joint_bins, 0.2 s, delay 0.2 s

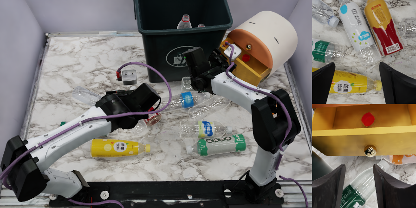R joints 29 105 75 -19 69 54, 439 -228 165, 65 -71 -28, -75 -65 -10, 46. L joints -52 78 67 -52 -39 -49, 251 127 182, 71 12 -70, 13 -99 -4, 71. Camera -168 36 974, 48 0 -87, -1 -100 0

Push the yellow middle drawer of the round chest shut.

128 128 127 129 128 127 129 128 129 128 128 127 127 204
